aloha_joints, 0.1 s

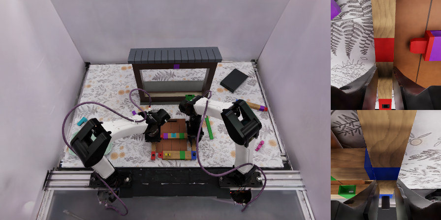R joints 39 112 71 -61 -10 38, 177 -101 21, -27 0 -96, -2 -100 0, 20. L joints -48 92 54 -41 -11 -46, 191 104 27, 25 0 -97, -2 -100 0, 20. Camera -179 23 949, 51 2 -86, 0 -100 -2
[-0.843, 1.611, 0.935, -0.720, -0.191, -0.799, 0.21, 0.673, 1.949, 1.234, -1.063, -0.169, 0.672, 0.22]

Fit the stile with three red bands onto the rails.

[-0.842, 1.605, 0.942, -0.726, -0.190, -0.806, 0.00, 0.677, 1.962, 1.224, -1.024, -0.147, 0.671, 0.01]
